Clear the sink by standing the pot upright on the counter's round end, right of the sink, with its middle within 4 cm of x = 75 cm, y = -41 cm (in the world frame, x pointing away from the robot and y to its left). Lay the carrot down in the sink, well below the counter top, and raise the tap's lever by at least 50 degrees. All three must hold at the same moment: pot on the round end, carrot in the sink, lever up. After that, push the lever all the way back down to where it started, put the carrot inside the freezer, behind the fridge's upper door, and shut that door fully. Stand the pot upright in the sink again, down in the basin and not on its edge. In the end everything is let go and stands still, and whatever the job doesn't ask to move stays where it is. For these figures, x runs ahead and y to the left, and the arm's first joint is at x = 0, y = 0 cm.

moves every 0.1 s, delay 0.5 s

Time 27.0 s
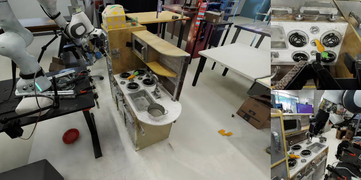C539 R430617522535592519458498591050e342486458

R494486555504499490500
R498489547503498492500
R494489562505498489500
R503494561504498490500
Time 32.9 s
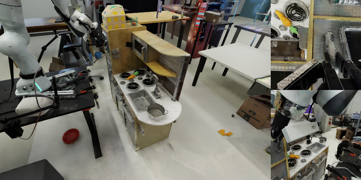C539 R429615568555579527456500590020e358494470

R425501508501538500490
R425501514501538500490
R430501522500538501490
R437501527499539501490
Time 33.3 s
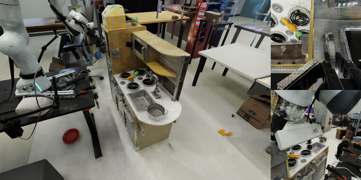C539 R419615566560579515475500597020e353492471

R444501532498540501490
R446501536498540502490
R452501538498538502490
R457501539498536502490
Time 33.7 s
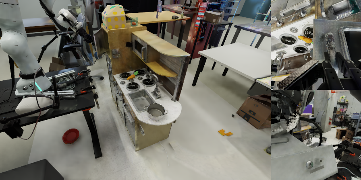C539 R396615569562578494512498599021e348493479

R466502534497531502490
R472502530497527502490
R482502519497519502490e490532534
R489502511497513502490e491521522
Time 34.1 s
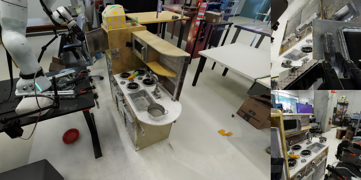C539 R380615579556579474546497589021e350502492

R494502504497508502490
R496502500497506502490
R497502498497505502490
R498502498497504502490
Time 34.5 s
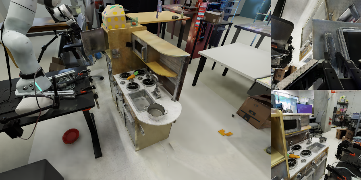C539 R372615589548579461565497576021e350512504

R498502497497503502490
R498502497497502501490
R498502497
R498502497
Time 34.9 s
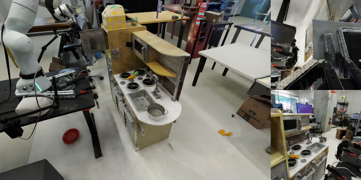C539 R371615590546579460569497573021e349515508

R498502497
R498502497
R498502497
R498502497
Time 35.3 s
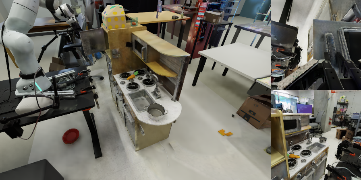C539 R371615590544579457571499571020e348516509

R498502497
R498502498
R498502498500500501538
R498502498500500501538
R498502498500500501538
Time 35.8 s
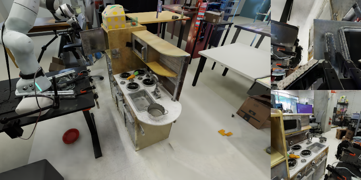C539 R371615590544578456571499570020e348517509

R502499500501499499529
R504496503502499499519
R505495503502499498509
R505495504
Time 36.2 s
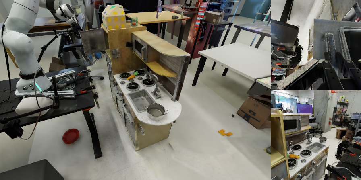C539 R370616590543579455571501570029e348517509

R505495503
R504495503
R503497502
R502499501
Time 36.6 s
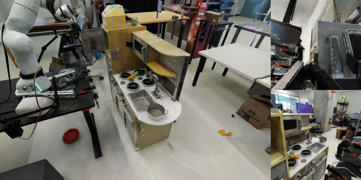C539 R370617589542578455571502570058e348517509

hold
R500502500
R494483509
R487463519
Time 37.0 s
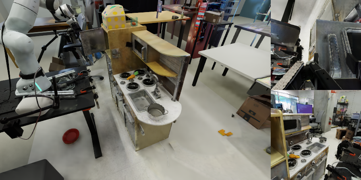C539 R371615590544578456571501571058e348516509

R486445523503497504500
R488434521504493508500
R495433512508487515500
R501434502510483520500
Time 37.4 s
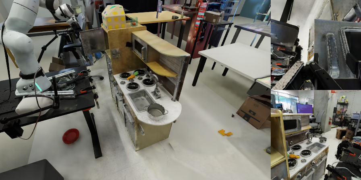C539 R371615590544578456570500571058e348516509

R512444490512480523500e502447436
R521453479512478522500e496446429
R535472460508477518500
R544488445506476515500
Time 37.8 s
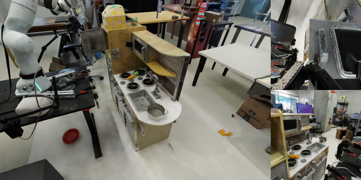C539 R368599598543583465565498576058e347511504

R550505436504476511500
R552514432503476508500
R550524432502476504500
R547531434503477502500
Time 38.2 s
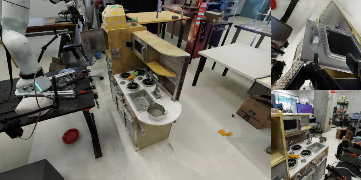C539 R374582597528595486547500588058e347498489

R545539436503478499500
R545544438503478497500
R545547440503478495500
R544549442504479495500
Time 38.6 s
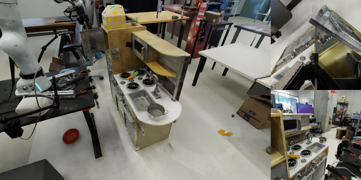C539 R392585580520598496524499597058e343489473

R545549444504479495500
R547549445504478495500
R549550449504478495500
R550553454504478496500
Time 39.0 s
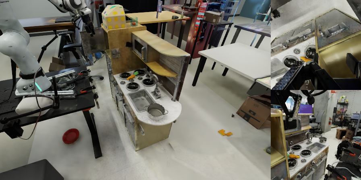C539 R407598562522597504501496600058e339486466

R553556463504479497500
R555559471504480498500
R559562482504481500500
R563564491503482501500
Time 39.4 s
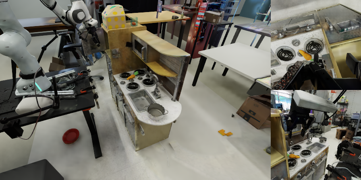C539 R421613543526596513479492597058e343487462

R569566502503483502500e589562491
R574568510504484502500
R577571518504484502500
R578573522504485503500
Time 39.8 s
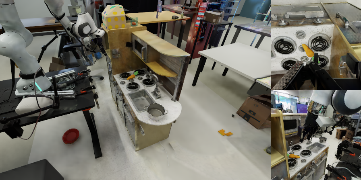C539 R435628529527594521460491591058e359493459

R578575524503486504500
R578575525502487505500
R573569524502488505500
R568564522502490504500
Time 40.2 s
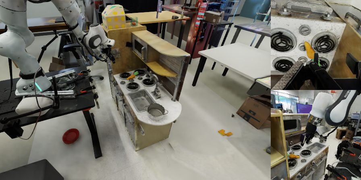C539 R452644527522594527445489583058e380507455

R554553518502492504500
R543544515501494504500
R527531511501497503500
R517521508500498503500
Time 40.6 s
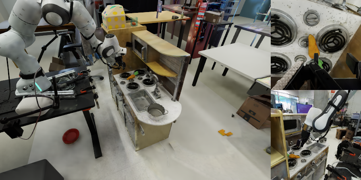C539 R472662531515594531434486574058e396529452

R509514506
R504511505499499503500
R502509504
R501510504499499503500
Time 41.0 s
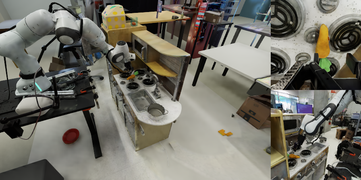C539 R484673534512593534430484569058e403547451

R502509503
R502506503e500505508
R502503502e500502507
hold
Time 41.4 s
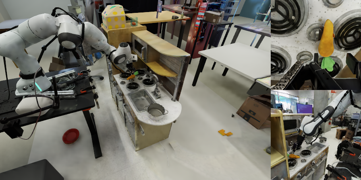C539 R486674534511593535429483569058e404552451

R502500497
R501500496
R500500496
R499499497
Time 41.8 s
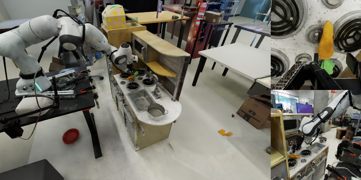C539 R486676536508593535429481568058e404554452

R499498498
R499497499
R499497499
R499497499
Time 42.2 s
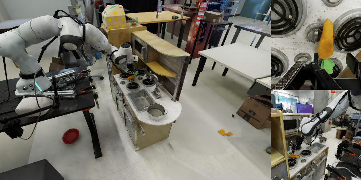C539 R487677536509593535429481568058e404554453

R499498499
R498499499
R497500499
R497500499
R498500500
